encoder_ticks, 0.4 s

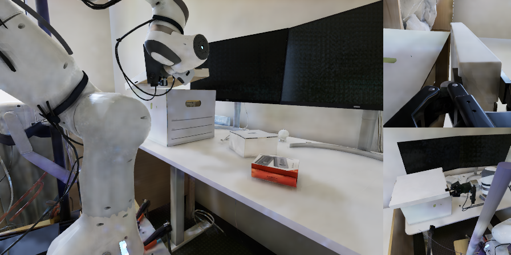R joints 14 -47 10 -159 97 108 -22, 268 361 331, -2 99 -13, -4 13 99, 39. Camera -60 -428 253, 54 82 -19, 83 -55 0
2204,1509,2160,235,3152,3277,1796,39

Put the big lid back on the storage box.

2196,1579,2156,264,3154,3276,1752,20
